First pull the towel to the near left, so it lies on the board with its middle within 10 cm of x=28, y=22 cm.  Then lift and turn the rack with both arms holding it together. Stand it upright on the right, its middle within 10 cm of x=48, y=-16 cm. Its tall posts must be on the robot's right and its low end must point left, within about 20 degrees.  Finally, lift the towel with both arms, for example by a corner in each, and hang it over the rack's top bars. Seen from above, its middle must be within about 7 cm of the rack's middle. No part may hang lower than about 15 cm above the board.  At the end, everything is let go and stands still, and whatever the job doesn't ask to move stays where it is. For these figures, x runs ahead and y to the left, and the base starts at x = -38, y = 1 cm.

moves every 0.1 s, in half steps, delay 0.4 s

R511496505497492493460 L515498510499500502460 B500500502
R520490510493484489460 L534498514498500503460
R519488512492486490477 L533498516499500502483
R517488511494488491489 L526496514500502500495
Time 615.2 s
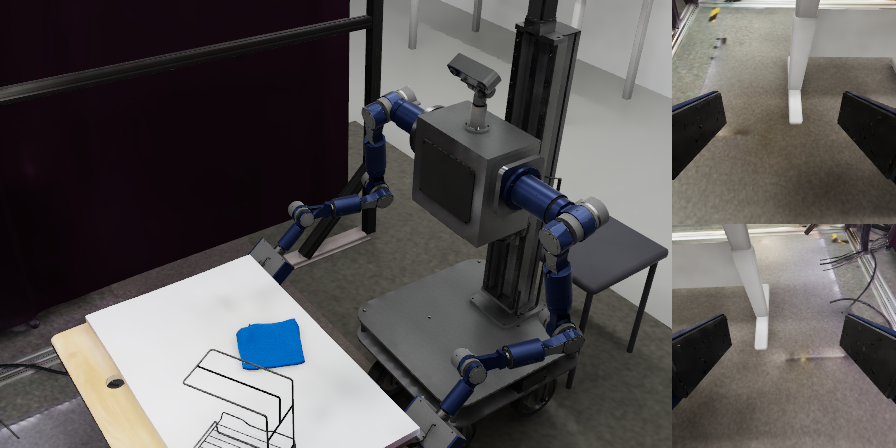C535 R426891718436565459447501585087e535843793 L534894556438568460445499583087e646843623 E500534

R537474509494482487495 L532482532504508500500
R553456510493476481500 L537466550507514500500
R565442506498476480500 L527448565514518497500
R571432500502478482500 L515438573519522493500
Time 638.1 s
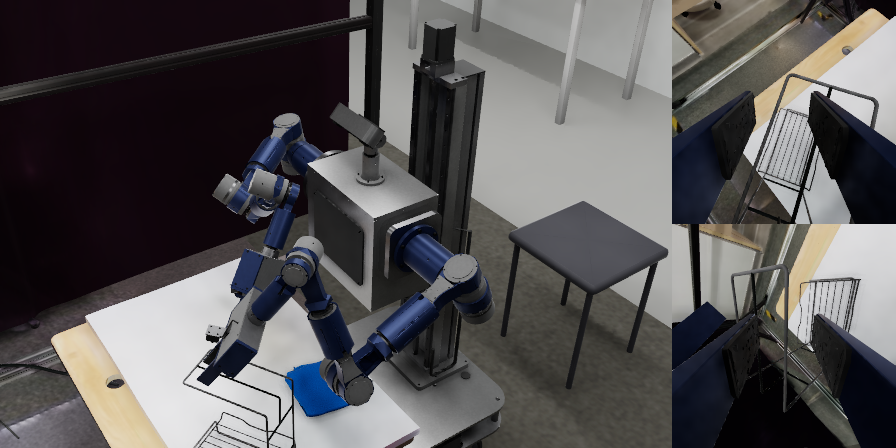C535 R450778548462574444531567567040e449758645 L436775523443582507511500599040e506778518 E500548

hold
hold
hold
R502506501 L499510494508508498500
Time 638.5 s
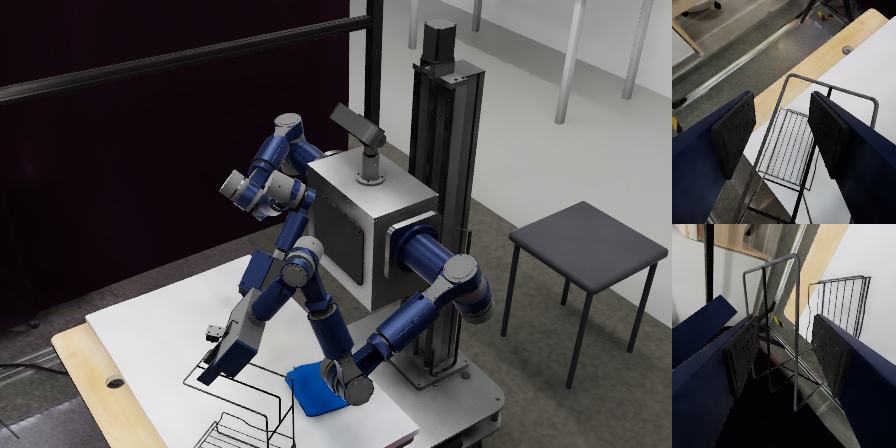C535 R451777547458571444531569565040e452756644 L436775523443582507511500599040e507778517 E500548

R502514501500502500500 L499518490516518494500
R498518499 L499520490519522493500
R495520497499502502500 L498520492519524493500
R493520493 L496524495519524493500
R491522492499502502500 L494526498519522493500
R482536479 L487536509515518495500
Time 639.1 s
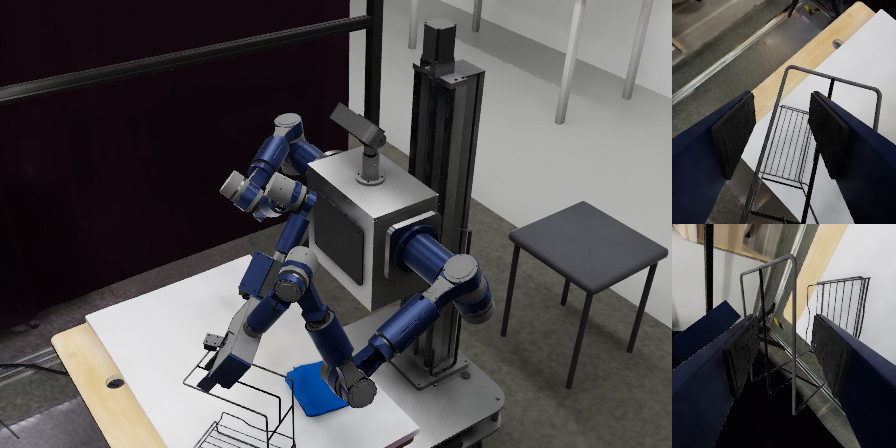C535 R451780547457571445531569565040e452757644 L436779521448583521523490597040e508777516 E500548

R476544471 L482544517512512496500
R478538472 L484538518508508495500
R486528481 L490528512504506498500
R493512493499500502460 L494510506503502499460
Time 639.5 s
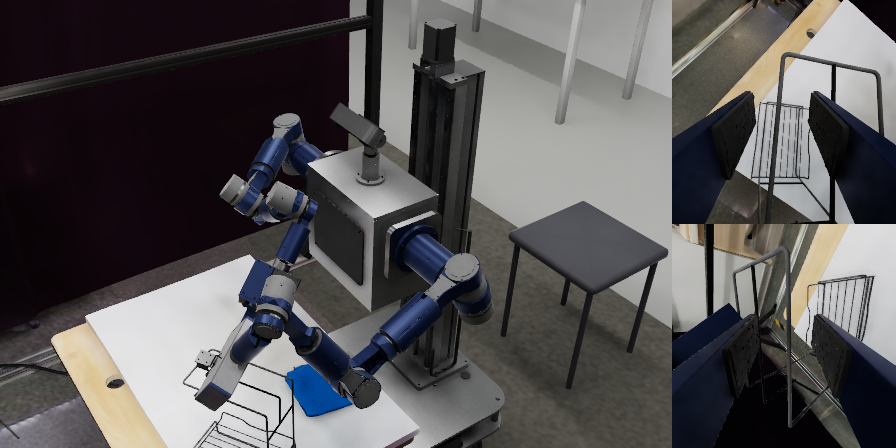C535 R448786543456570444531571563040e452760644 L434786521457581540538476589040e509776514 E500548

R498502499499500502460 L497502501500500500460
R500500500500500500484 L500500500500500500484
hold
hold
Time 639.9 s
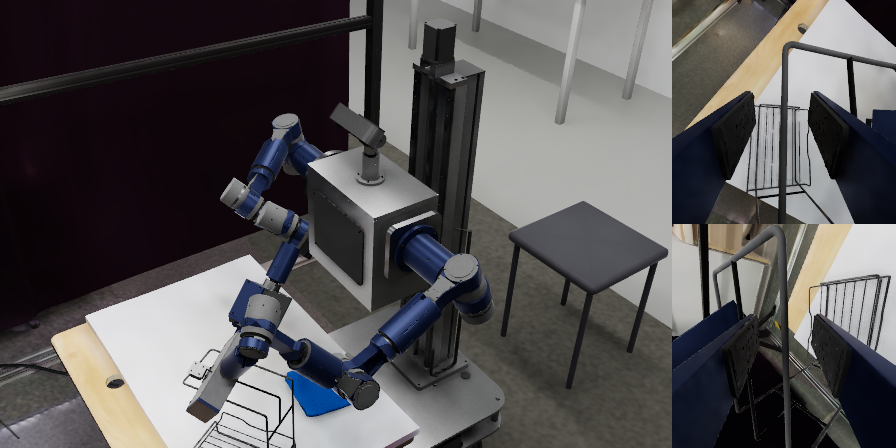C535 R445791540455570444530571564010e452762644 L433791523460580544541473587010e509777515 E500548

hold
R500466500 L500464500
R500430500 L500430500
R499454502 L500452500
R500490500 L500486500
hold
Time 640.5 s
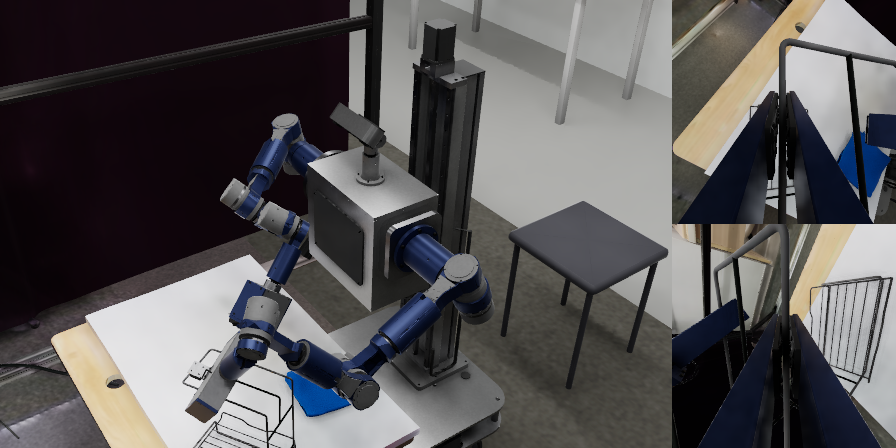C535 R445789540455570444530571564004e453761644 L433789523461581545541472587005e508775515 E500548

hold
hold
hold
R495500523502486497497 L505502515496488491497
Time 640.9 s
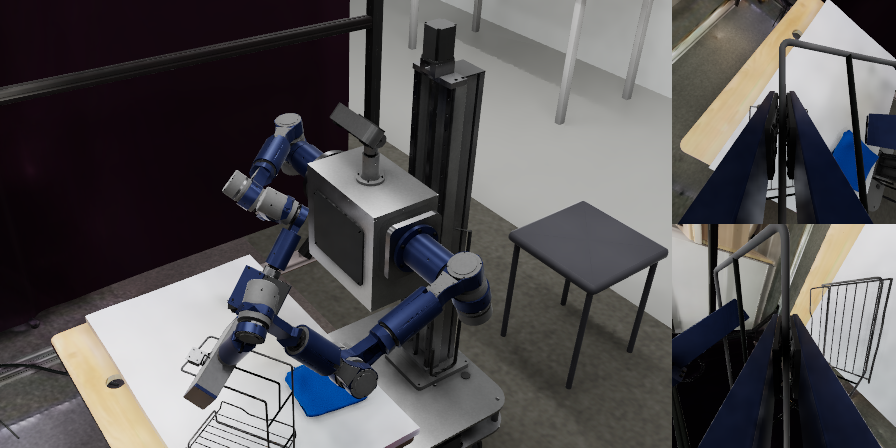C535 R445782540455569444530571564004e452757644 L433782524460580544542473587005e507769515 E500548

R491500544507470497497 L512504529492476479497
R479506551509464501496 L513504535492472476497
R477506551511462502497 L512502536492472479497
R476502549510462504497 L508502539497470479497
R473504549508464505496 L507500540500470481497
R472502548507464507496 L506500542501470484497
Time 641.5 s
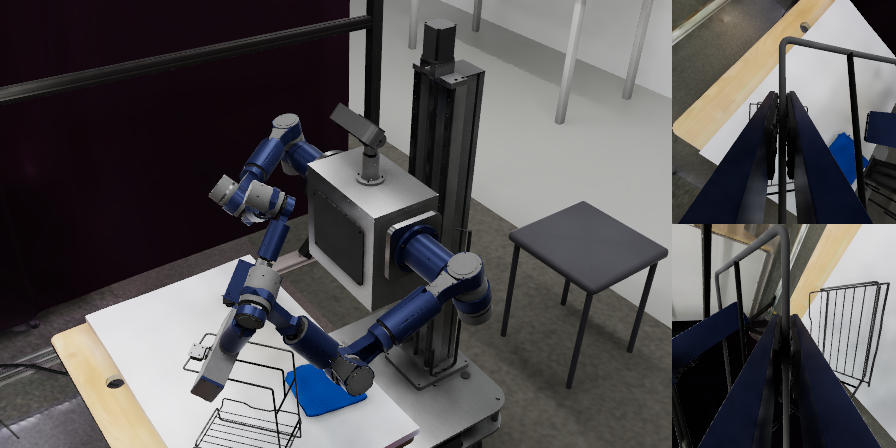C535 R444782547467572439521569569004e441763648 L435783528465587536524471593005e505770518 E500548

R471502545507464507496 L504500545501470484497
R468504546509464508496 L504500545504470483497
R466504545508464510496 L501500546505470484497
R466504542510464511496 L499500549507470485497
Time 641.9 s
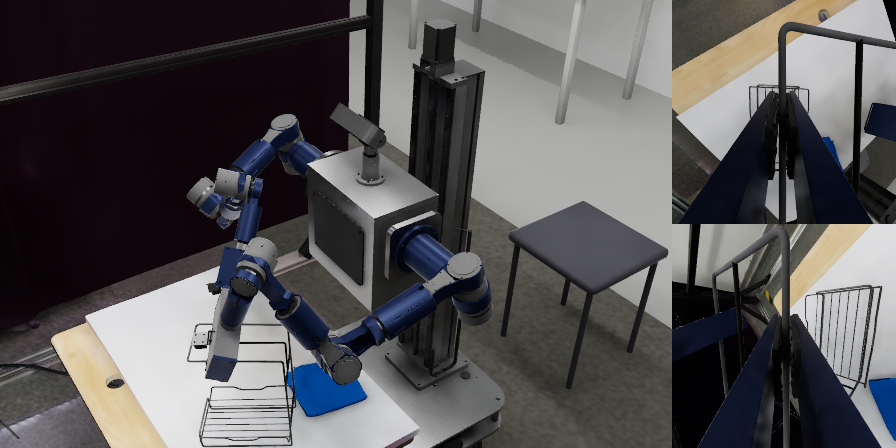C535 R439782557482575436501565576005e427769655 L437784537471592527497470595005e500769525 E500548

R466504542510464511496 L499500549507468485497
R466500542509464513496 L497500550509468487497
R461502542509462513496 L494500553511468486497
R464502538507460514496 L493498555511470486497
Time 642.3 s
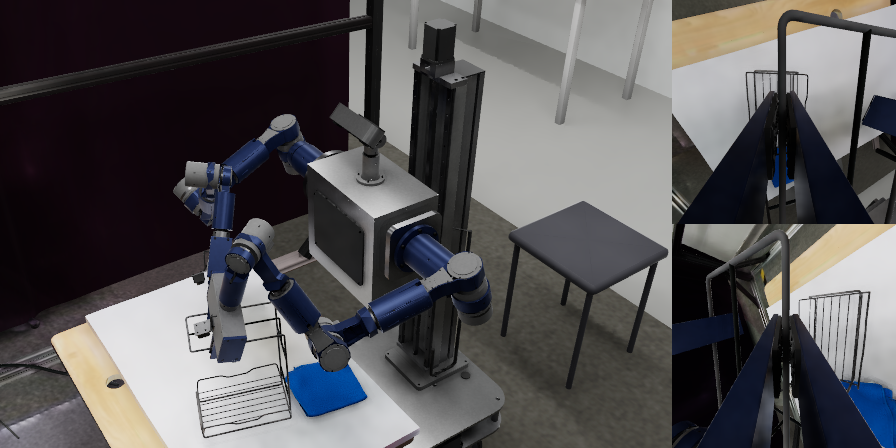C535 R432782566494578438478560577005e417771662 L438784547477594524470470590005e495769534 E500548

R465504537507462514496 L493498555510470488497
R463504536507464514496 L492500554512470489497
R464502534506462513496 L490500553512472489497
R468502532506462513496 L489498555512474489497
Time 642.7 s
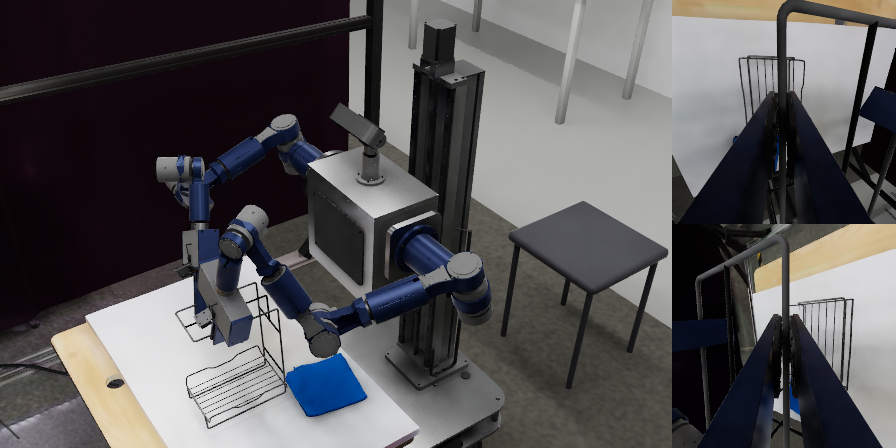C535 R424783576505582443451552570005e410769669 L437784560482595527443468576005e491768544 E500548

R468502532505462515496 L488498556512472489497
R467500529505464515496 L487500554512474489497
R471500527505464515496 L485500552514474490497
R471502527503464514496 L484498551514474490497
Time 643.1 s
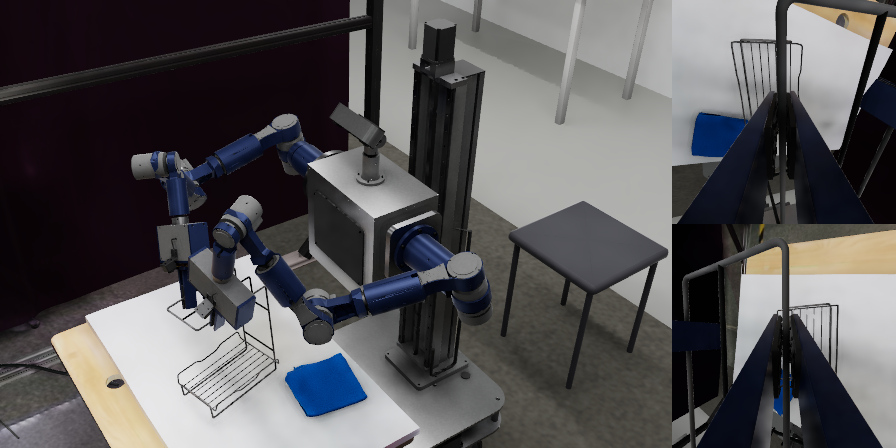C535 R417784583512585449431544557005e406766673 L435784571484594531425468557005e489767553 E500548

R471502527503464514496 L484498551514474490497
R472500525503464514496 L483498553514474490497
R473500523501464513496 L483498553512474489497
R475502524501462513496 L483498553512474489497
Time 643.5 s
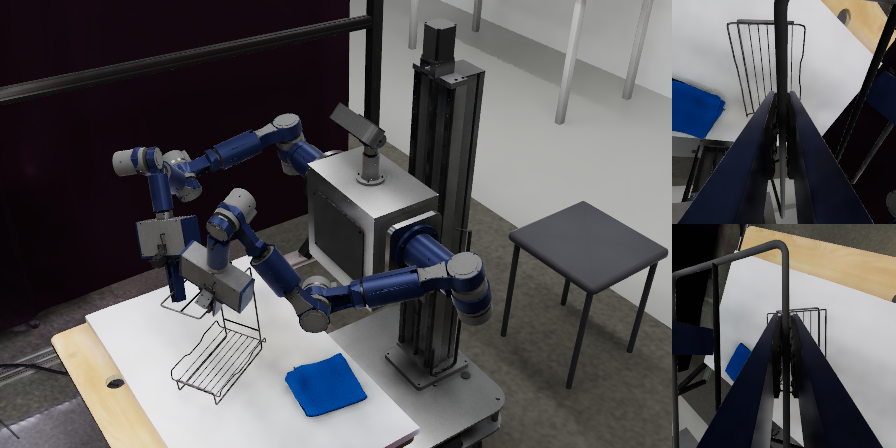C535 R410784589516588455415535539005e404761676 L432784583485592537412471537005e488767560 E500548

R476500523501462513496 L481498552514472490497
R477500521500464512496 L478498553514474490497
R477500521499464513496 L478500553515474488497
R479500522499462513496 L478500553513472487497
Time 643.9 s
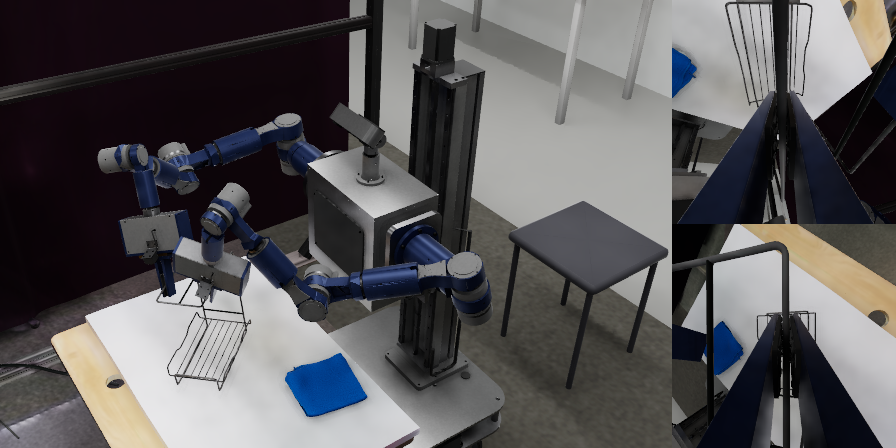C535 R405784593518590461406528520005e403758678 L428783593485589542404476516005e488766567 E500548

R480500520499464513496 L478498550512472489497
R481502519497464512496 L476498549512470489497e500500514
R484502518498466511496 L477500547512472489497e501500510
R490500512498480506496 L486500529506486494497
